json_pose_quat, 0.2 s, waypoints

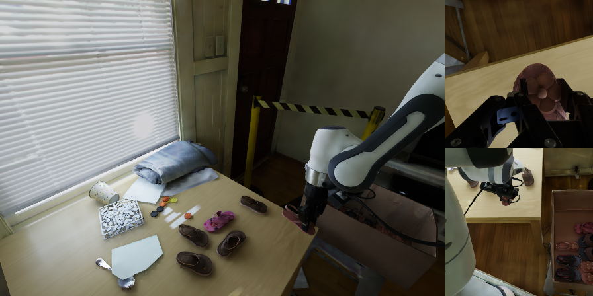R 439 184 159, -15 12 -98, -7 99 13, 38. Camera 176 702 754, 73 -45 -52, -51 -86 3
{"arm": {"position": [0.439, 0.184, 0.159], "rotation": [0.073, 0.040, -0.994, -0.064], "gripper": 0.038}}

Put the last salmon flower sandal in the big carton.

{"arm": {"position": [0.461, 0.152, 0.167], "rotation": [0.044, 0.098, -0.992, -0.060], "gripper": 0.000}}
